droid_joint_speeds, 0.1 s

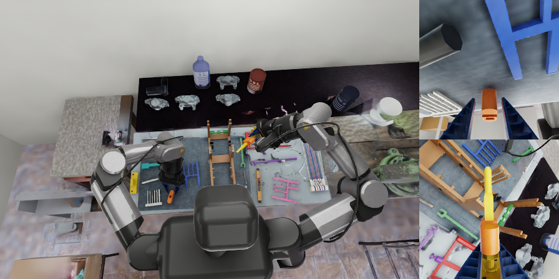R joints -72 -89 39 -104 59 -78 -4, 390 -184 252, 17 53 -83, 68 55 49, 18. L joints -102 54 -107 -99 -57 -79 -128, 234 185 26, -48 14 -87, -28 -96 0, 32. Camera 21 -1 1133, 39 -1 -92, -6 -100 -2

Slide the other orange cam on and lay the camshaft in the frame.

[0.00, 0.00, 0.00, 0.00, 0.00, 0.00, 0.00, 1.00, 0.01, 0.00, 0.00, -0.03, -0.03, 0.04, -0.03, 0.69]
